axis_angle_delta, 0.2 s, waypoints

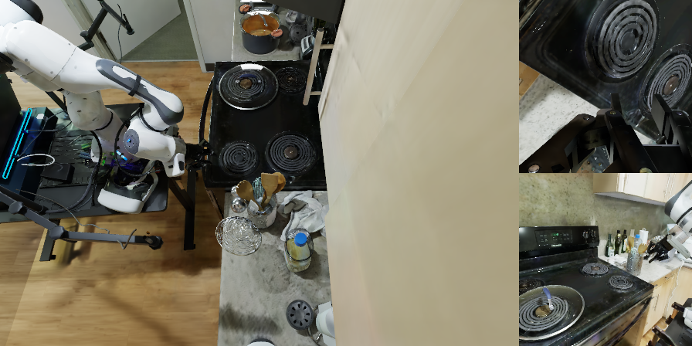R 418 -182 163, 54 24 -80, 60 57 57, 35. Camera 572 -733 1117, 3 44 -90, 100 -9 -1

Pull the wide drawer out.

position: 0.6 -4.1 -3.0; rotation: -0.04 0.10 -0.99 13.6; gripper: 3.5
